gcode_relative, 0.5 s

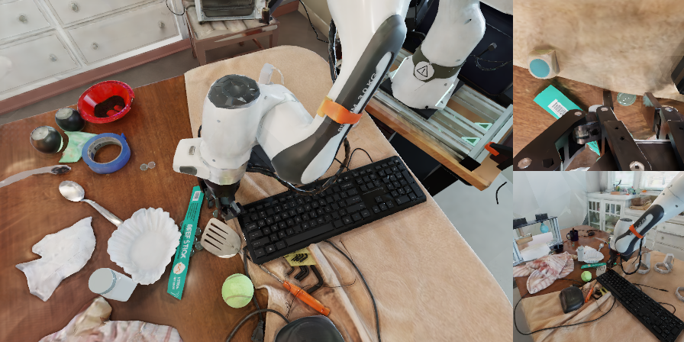R 685 -97 20, 23 -1 -97, 3 100 0, 33. Camera 772 128 638, -32 -34 -88, -74 67 1

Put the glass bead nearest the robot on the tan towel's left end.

G91 G1 X0.2 Y0.2 Z-6.5 A0.0 B0.0 C0.0 S32.7
